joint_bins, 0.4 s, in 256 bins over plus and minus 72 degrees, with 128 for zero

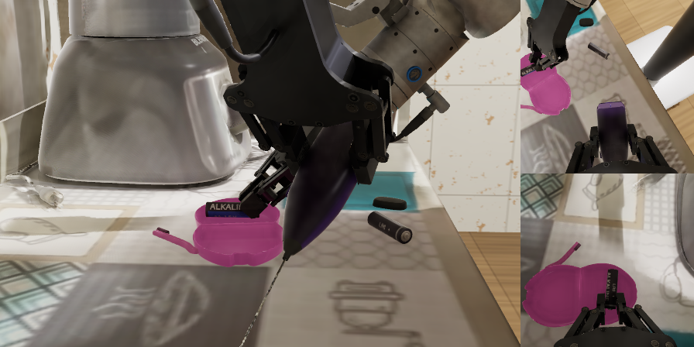R joints 34 30 -73 -104 82 19 -65, 453 -39 19, 70 11 -70, 16 -99 0, 14. L joints -88 49 107 -85 -38 0 -69, 388 134 103, -25 -53 -81, -92 40 2, 35. Camera 395 535 208, 8 -96 -27, -100 -8 -1

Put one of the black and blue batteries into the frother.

128 128 128 128 128 128 128 0 131 135 128 128 101 137 137 0
